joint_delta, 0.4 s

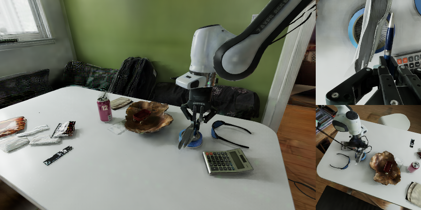R joints -23 27 34 -123 -21 147 -98, 554 113 104, 0 2 -100, -84 -54 -1, 11. Camera 247 561 453, 69 -58 -44, -65 -76 -2

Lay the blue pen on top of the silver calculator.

R479410527382531548524489
